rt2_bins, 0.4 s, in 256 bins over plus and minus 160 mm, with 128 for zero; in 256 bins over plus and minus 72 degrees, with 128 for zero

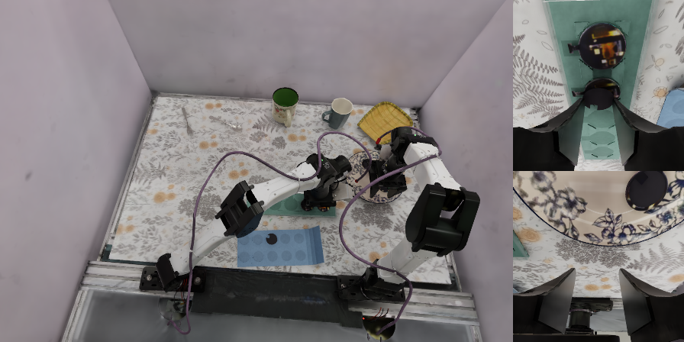R 290 -355 84, 3 0 -100, 1 -100 0, 52. L 272 -127 31, 0 -20 -98, -100 0 0, 35. Camera -100 44 937, 47 2 -88, 4 -100 0

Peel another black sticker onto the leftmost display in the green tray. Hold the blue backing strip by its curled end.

0 128 128 128 128 128 128 110 128 128 128 128 128 128 186
